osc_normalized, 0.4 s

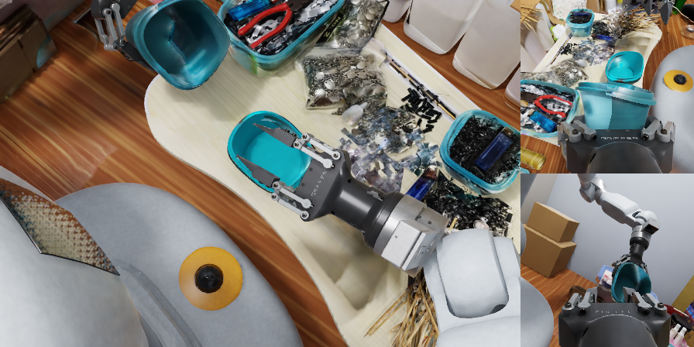R 320 43 214, -23 96 -16, 84 27 46, 42. L 350 254 155, 22 -59 -78, -95 -31 -3, 88. Camera 126 -188 930, 23 26 -94, 75 -67 0

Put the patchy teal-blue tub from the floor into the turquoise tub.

[0.000, 0.000, 0.000, 0.000, 0.000, 0.001, 0.16, 0.125, -0.551, 0.086, -0.277, -0.192, -0.176, 0.06]
